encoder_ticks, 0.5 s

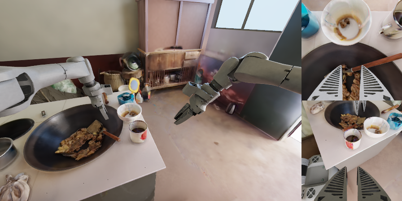R joints 32 -65 -81 -107 40 -42 59, 530 -120 186, 8 52 -85, 99 -15 0, 30. L joints -34 42 91 -59 -16 38 -69, 664 313 104, 14 -11 -98, -91 -40 -8, 53. Base. Camera 46 23 621, 84 0 -55, 0 -100 2
2406,1311,1126,834,2504,1566,2723,30,1657,2530,3084,1372,1866,2482,1259,53,0,0,2048

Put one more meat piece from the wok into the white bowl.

2406,1311,1126,834,2504,1566,2723,32,1694,2599,3158,1352,1943,2314,1262,54,0,0,2048
